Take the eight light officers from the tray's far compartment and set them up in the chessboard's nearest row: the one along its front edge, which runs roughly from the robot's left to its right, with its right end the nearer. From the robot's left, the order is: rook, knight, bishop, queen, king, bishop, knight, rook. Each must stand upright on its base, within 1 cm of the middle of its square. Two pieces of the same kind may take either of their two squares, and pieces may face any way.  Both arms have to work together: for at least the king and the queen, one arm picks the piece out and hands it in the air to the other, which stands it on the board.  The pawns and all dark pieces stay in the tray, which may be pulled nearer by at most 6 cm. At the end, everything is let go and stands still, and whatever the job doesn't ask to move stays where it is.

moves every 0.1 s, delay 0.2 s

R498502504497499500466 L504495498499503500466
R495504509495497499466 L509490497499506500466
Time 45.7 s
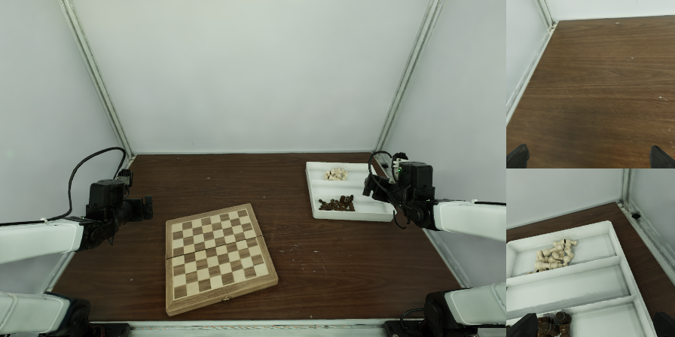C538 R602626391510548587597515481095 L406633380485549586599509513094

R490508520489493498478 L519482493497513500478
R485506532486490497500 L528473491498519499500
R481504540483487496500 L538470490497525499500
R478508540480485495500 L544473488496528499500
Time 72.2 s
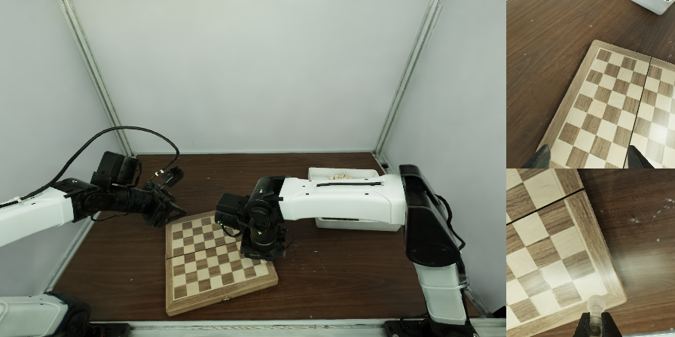C538 R506638335500599516599502489012 L448620362560566546562497422060

R499498500
R499498500
R500498500
R500498500
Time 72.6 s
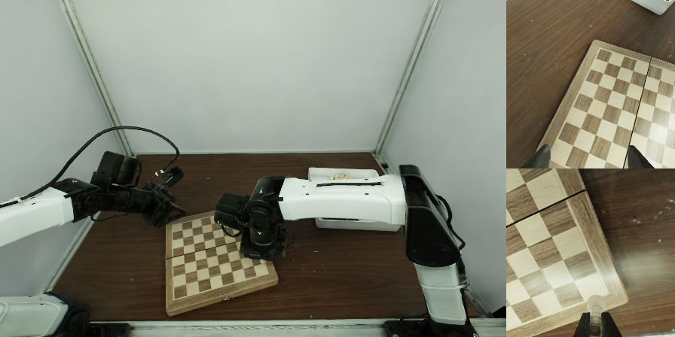C538 R506638336499599516599502489012 L448620362560566546562497422060

R500498500
R500498500
R500498500
R500498500
R500498500
R500498500
hold
R500498500
hold
R499500499
R498501499499500501490
R496505499498500502490
R494509498498500503490
R495513498498500503490
R497515498
R497514498
R496509498
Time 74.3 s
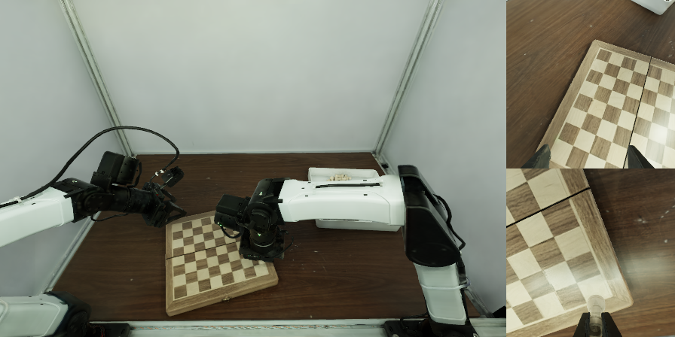C538 R505640336498599516599504489012 L448620362560566546562497422060

R496509498
R497511498
R498511498
R499511498
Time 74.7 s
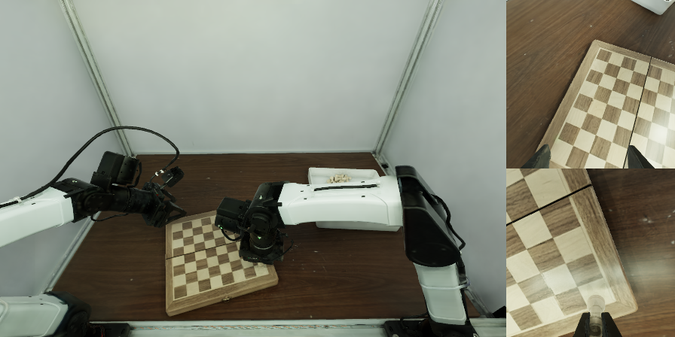C538 R505642336497599517599505489012 L448620362560566546562497422060

R499510498
R499510498
R500508497
R499507498
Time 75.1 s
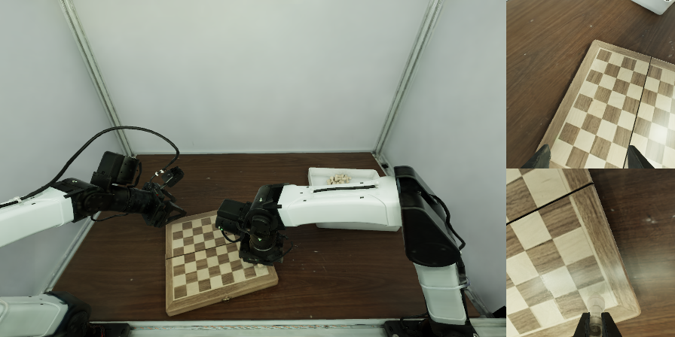C538 R505643336496599517599506489012 L448620362560566546562497422060

R500507497
R500507497
R500507498
R500506498
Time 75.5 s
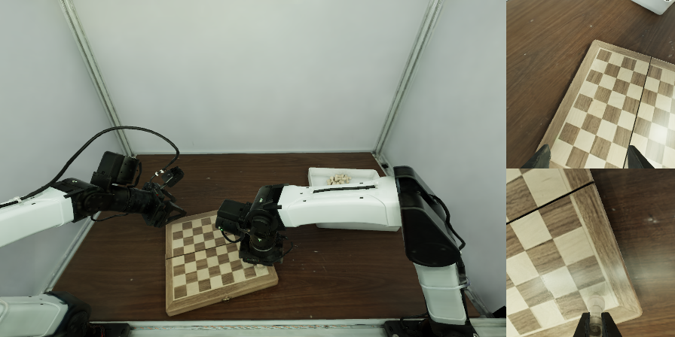C538 R504644336496599516599506489012 L448620362560566546562497422060

R500505499
R501504500
R501504500
R501504500
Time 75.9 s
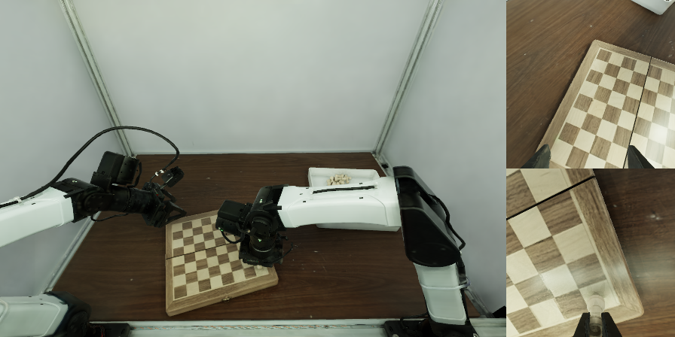C538 R504644335495599515599506489012 L448620362560566546562497422060

R501503500
hold
hold
hold
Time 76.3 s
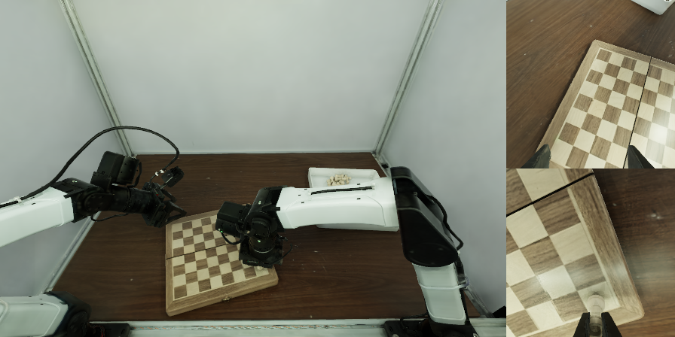C538 R504645335496599515599505489012 L448620362560566546562497422060

hold
R500499501500500500514
R500499501500500500511
R500499501500500500510
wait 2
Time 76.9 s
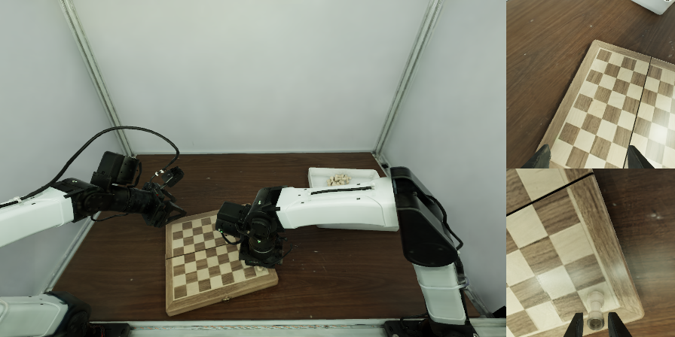C538 R504645335496599515599505489023 L448620362560566546562497422060

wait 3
R500498500
R500497500
R500488500
R500480500
R500467501
R500457502
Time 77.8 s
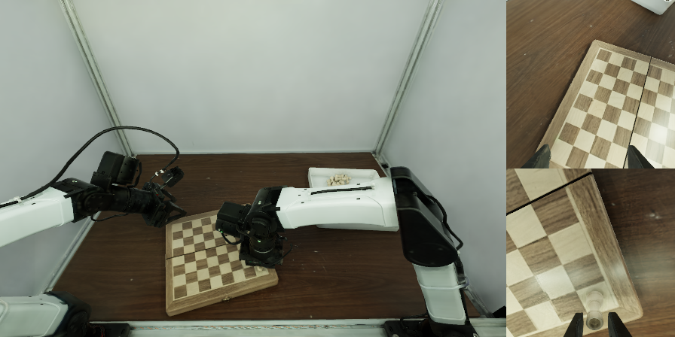C538 R505645335497599515599505489023 L448620362560566546562497422060

R509454510500495499513
R519454517500490498513
R530465526500484496509
R536472532501480496500
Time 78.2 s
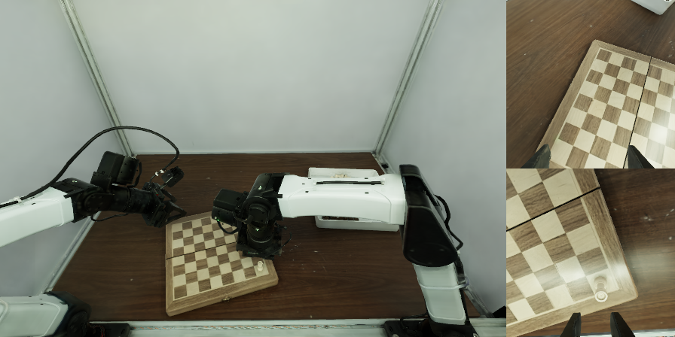C538 R503635336496599515599506490030 L448620362560566546562497422060

R533473530502479498500
R532478528502477499500
R532484527502475498500
R530489526502476498500
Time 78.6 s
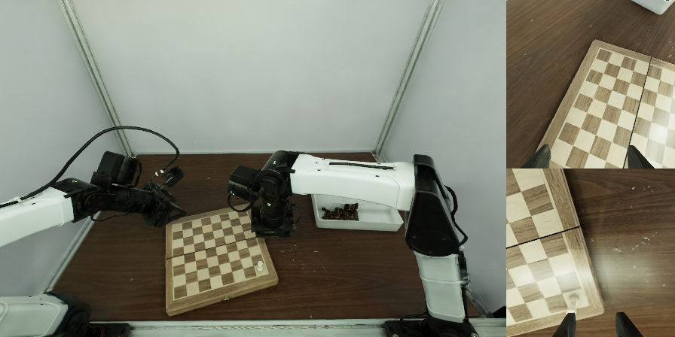C538 R513630347499599514600500503035 L448620362560566546562497422060

R528490530502475499500
R526489532503475500500
R523488531503475501500
R524488532504475501500
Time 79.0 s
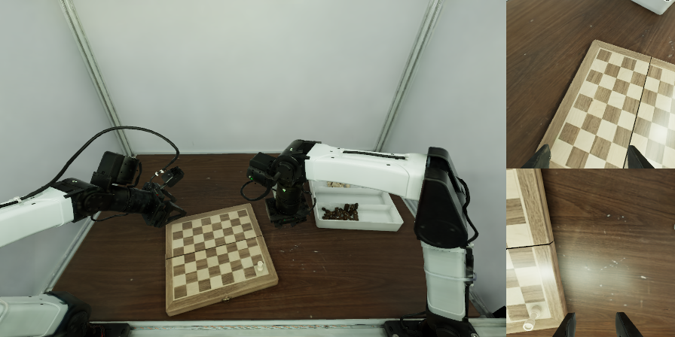C538 R523631356502599512598495521035 L448620362560566546562497422060

R524488532504474501500
R523488531504475501500
R524487532504475501500
R524487533504474501500
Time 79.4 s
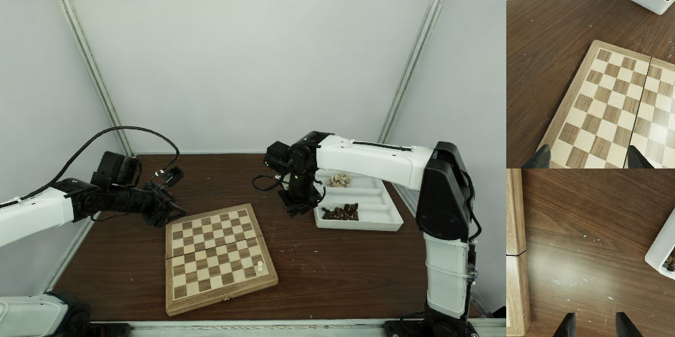C538 R532631366503599512592492540035 L448620362560566546562497422060

R523488531504475501500
R523488533504475501500
R522488535505474501500
R520489534505475501500
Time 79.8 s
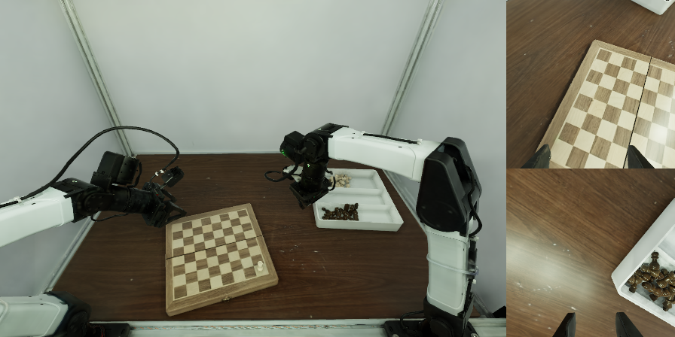C538 R541631375503599512582491556035 L448620362560566546562497422060

R519490537505475501500
R519493539505474500500
R518496538504475499500
R520502538504475499500
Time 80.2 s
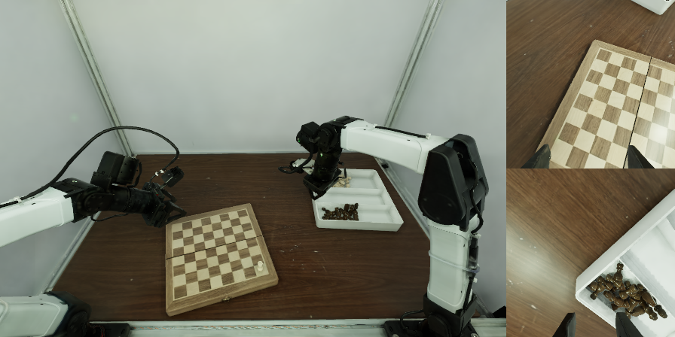C538 R550630385502599514570489570035 L448620362560566546562497422060

R520505538504475499500
R520506537504476499500
R520505540504475499500
R520504541505475500500
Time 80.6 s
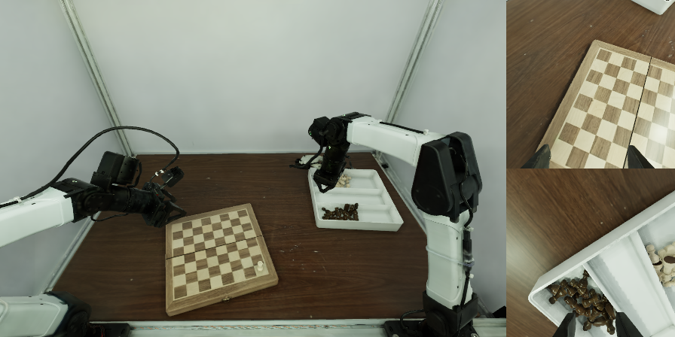C538 R559632394503599514555487583035 L448620362560566546562497422060

R519502540505475500500
R521500539505475500500
R522497540504474499500
R520495537504476499500
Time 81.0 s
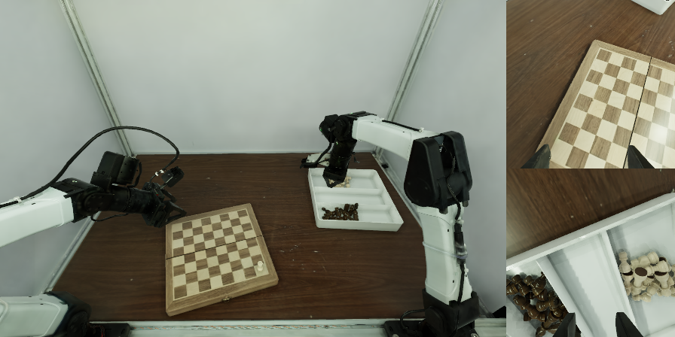C538 R567636405502599515538486591035 L448620362560566546562497422060

R520496533503477499500
R518499525501479498500
R515499521500480499500
R512499517500483499500
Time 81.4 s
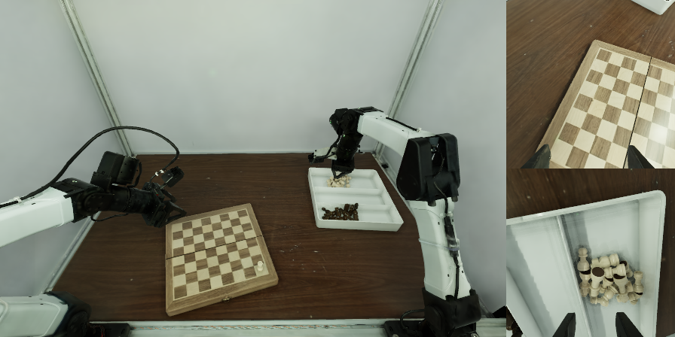C538 R575636417501598519520482596035 L448620362560566546562497422060

R506498509500487500500
R504500505500490501500
R501501505500492501500
R501502508501493501500
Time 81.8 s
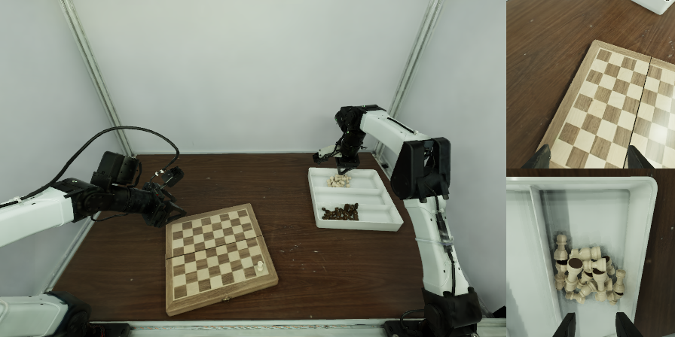C538 R579637422501598518507481598035 L448620362560566546562497422060

R502503509501494501500
R503504508501494502500
R501500507501495502500
R500500506502496502500
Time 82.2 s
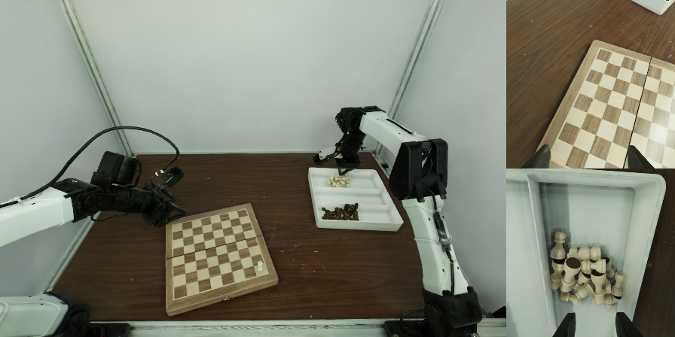C538 R580639423501598518502482598035 L448620362560566546562497422060

R498501506502497502500
R497500504502498502500
R497500504501498502500
R497500504501498502500
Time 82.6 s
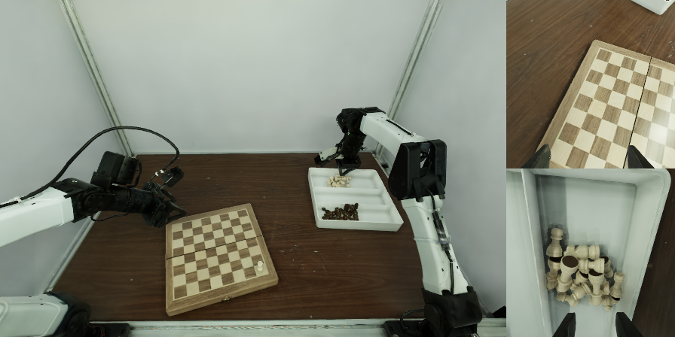C538 R581640424501598518500482598035 L448620362560566546562497422060

R497500503501498502500
R497499503501498502500
R497497503502498502500
R497496504502499502500
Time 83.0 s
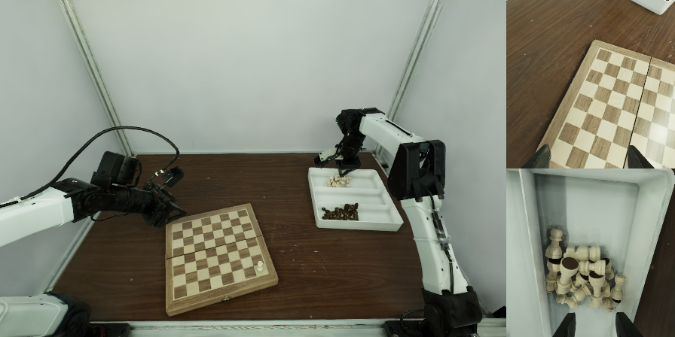C538 R581641424501599517500483599035 L448620362560566546562497422060

R498496504
R499497503
R499497503
R500497502
